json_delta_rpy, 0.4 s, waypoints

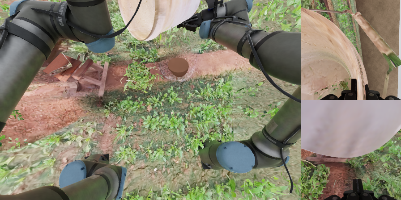R 671 -219 307, 10 96 -27, 99 -11 0, 1. L 599 -46 617, 85 -48 -22, 13 -20 97, 9. Camera 70 -10 775, 37 -1 -93, -11 -99 -3

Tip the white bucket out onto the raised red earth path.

{"right": {"position": {"x": 0.0, "y": 0.0, "z": 0.1}, "rotation": {"roll": 0.1, "pitch": 0.1, "yaw": 0.0}, "grip": 0.00}, "left": {"position": {"x": -1.8, "y": 2.8, "z": 8.1}, "rotation": {"roll": 0.4, "pitch": -0.1, "yaw": 0.0}, "grip": 0.00}}
